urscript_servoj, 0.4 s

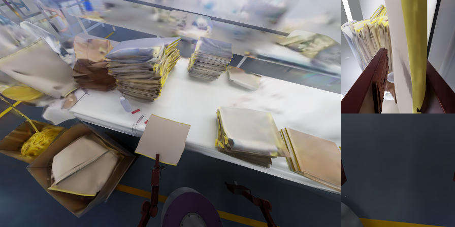R joints 117 -77 -88 -78 17 51 -7, 385 -392 -357, 25 0 -97, 1 -100 0, 92. L joints 78 77 -70 -100 128 38 -45, 523 391 64, 99 9 8, 8 -1 -100, 18. Base. Camera 456 361 817, 50 -3 -87, 11 -99 9
servoj([2.0507, -1.3390, -1.5389, -1.3534, 0.2892, 0.8938, -0.1197]) # right
rq_move(0) # right
servoj([1.3625, 1.3367, -1.2225, -1.7427, 2.2283, 0.6631, -0.7845]) # left
rq_move(206) # left
set_base([0.000, 0.000, 0.0000])

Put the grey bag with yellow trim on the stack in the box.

servoj([1.5007, 1.5454, -1.2985, -1.7702, 2.2220, 0.8772, -0.6525]) # left
rq_move(255) # left
set_base([0.000, 0.000, 0.0002])
